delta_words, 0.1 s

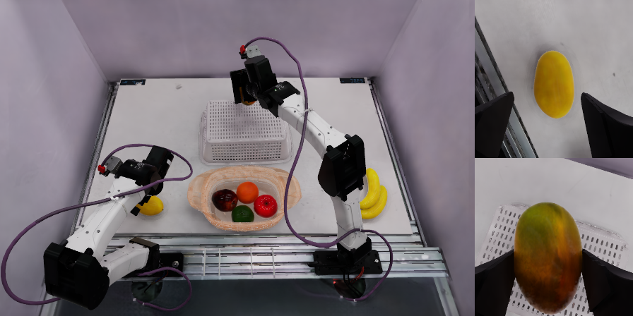R 14 736 690, -31 52 80, 94 4 33, 68. L -327 832 357, -65 71 27, 39 1 92, 80. Camera 959, -2 86 50, 100 2 0

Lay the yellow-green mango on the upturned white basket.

R left 8 up 12 away 3 cw 2 close 40 L open 1
